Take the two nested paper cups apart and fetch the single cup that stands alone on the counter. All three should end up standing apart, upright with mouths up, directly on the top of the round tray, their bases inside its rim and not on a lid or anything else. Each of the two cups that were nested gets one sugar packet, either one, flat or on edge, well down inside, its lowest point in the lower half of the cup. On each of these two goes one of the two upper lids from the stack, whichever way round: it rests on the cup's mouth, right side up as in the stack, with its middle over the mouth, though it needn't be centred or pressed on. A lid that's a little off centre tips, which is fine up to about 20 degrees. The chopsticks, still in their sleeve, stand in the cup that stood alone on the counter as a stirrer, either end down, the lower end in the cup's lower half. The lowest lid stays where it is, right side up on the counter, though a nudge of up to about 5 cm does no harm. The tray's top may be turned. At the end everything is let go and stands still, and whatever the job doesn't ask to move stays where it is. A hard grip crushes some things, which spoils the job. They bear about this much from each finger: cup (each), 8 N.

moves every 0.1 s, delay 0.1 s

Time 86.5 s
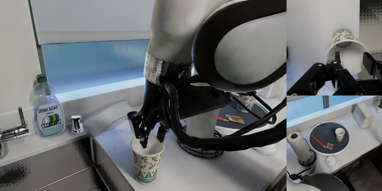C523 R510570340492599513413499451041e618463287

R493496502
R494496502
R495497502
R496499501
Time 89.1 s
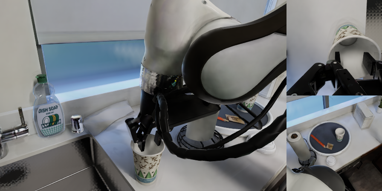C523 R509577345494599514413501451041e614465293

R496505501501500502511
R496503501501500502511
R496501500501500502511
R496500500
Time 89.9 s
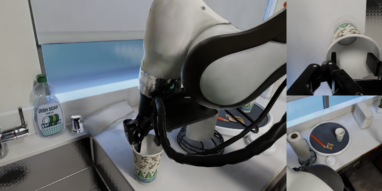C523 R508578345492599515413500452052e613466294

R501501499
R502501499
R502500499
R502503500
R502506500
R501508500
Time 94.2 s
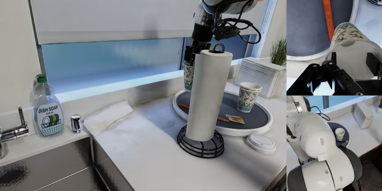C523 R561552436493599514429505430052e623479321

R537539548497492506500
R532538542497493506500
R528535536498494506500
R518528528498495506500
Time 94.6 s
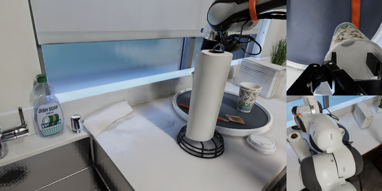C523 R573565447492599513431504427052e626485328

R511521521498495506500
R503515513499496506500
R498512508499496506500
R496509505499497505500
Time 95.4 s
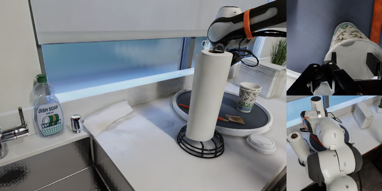C523 R576576452491599513433504426052e627491333

R497498501498498505500
R498498501498498505500
R498498501498498505500
R498498501499498504500
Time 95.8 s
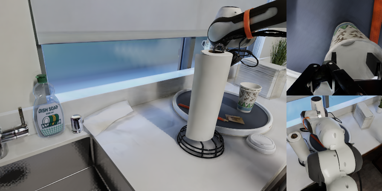C523 R576576452489599512433502426052e627491334

R499498501499498503500
R498497501
R498497501
R497498501500500500484
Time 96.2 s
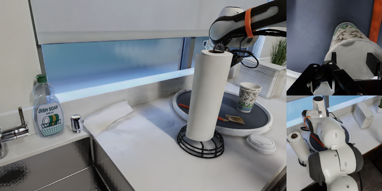C523 R576576452487598511434500425052e627491334

R498499500500500500484
R499500499500500500484
hold
hold
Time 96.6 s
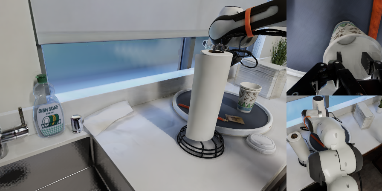C523 R575575452486598511435500424036e627491334

hold
R500500500
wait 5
R502494500
R502487499
R504481498
R506476496
R518475492499498499505
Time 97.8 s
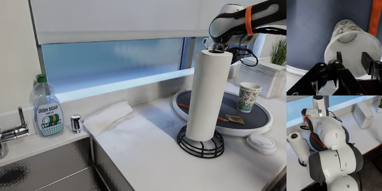C523 R575572453486598512434500424036e628491334

R530475489499496498505
R551472484498490496505
R566470479497486494500
R578472474495482492500
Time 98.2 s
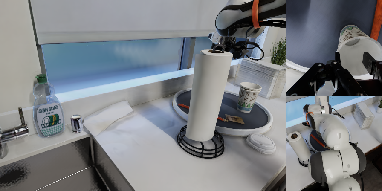C523 R587566453488599510440501420041e632488332

R584475470494479491500
R582486469495479491500
R578496470495481492500
R567505472496485492500
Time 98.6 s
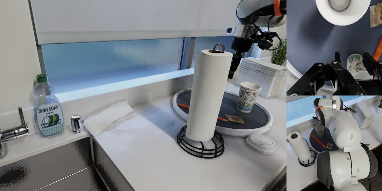C523 R611560448494600503458500409041e638484329

R558509474497488493500
R542509478498492494500
R531506480499494494500
R520502484500496495500
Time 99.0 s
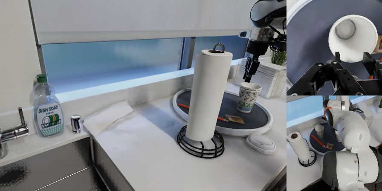C523 R625563445496600499467497406041e643482327

R513499486501498495500
R510497488502499495500
R509497489502499496500
R509497490502499496500
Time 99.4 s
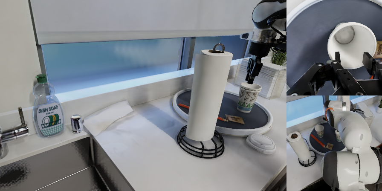C523 R626564444497600498468497405041e643481326

R509497490502499496500
R508499489501499496500
R506502489
R502506490
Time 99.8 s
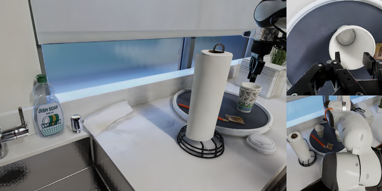C523 R628561443500600501468501405041e643479324

R500508494
R499507498
R498504501
R498501503
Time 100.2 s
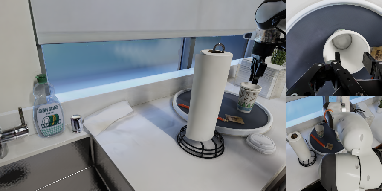C523 R628563441501600500469500405041e643477323

R499500504
R499499504
R500499504
R499499504
R499499504
R499500503
R499500503
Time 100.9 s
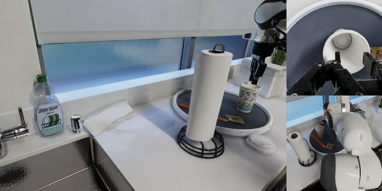C523 R628563441501600500469501405041e643477323

R499501502
R499502502
R500502502
R500502501
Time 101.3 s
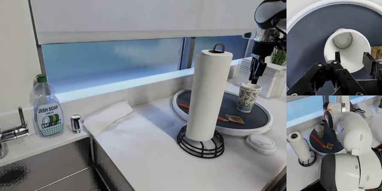C523 R628562441501600501469501405041e643478323

hold
hold
hold
hold
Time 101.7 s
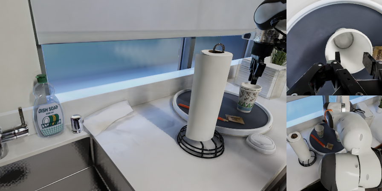C523 R628563442500600500469500405041e643478324

hold
hold
hold
R500503500
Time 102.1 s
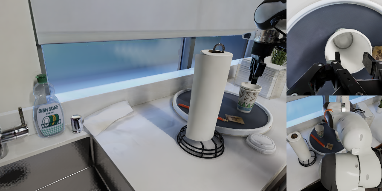C523 R628563442500600500469500405041e643478324

R501506500
R501508501
R502510502
R503511502
R503510503
R503510504
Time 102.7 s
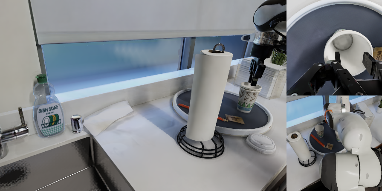C523 R628566441501600498468499405041e643479325

R502511504
R501510504
R501511503
R501511502
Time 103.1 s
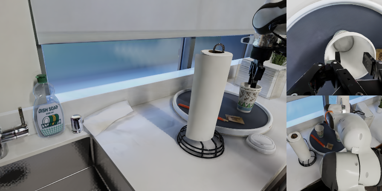C523 R629568442500600498468499405041e643480325

R501511502
R501508501501500500512
R501506500501500500512
R501504500502500500512
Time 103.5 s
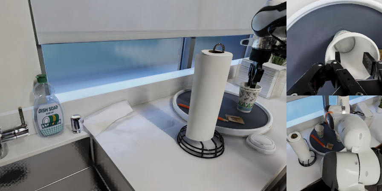C523 R629570442500600498469498405051e643480326

R501503501
R501502501
R501503500
R501503499
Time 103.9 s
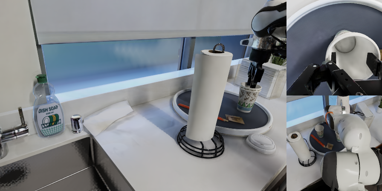C523 R629570443500600499468499405053e643481326

R501503498
R501501497
R501498497
R501497497
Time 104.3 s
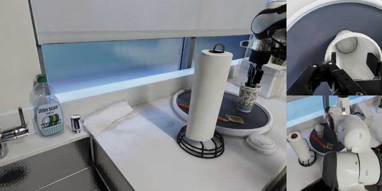C523 R629571443500600500468500405053e643480326

R501499497
R501502497
R501505497
R501507498
R501508496
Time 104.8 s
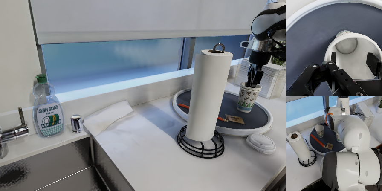C523 R629572443500600500469500405053e643480326

R501510494
R501510493
R502509493
R502509493
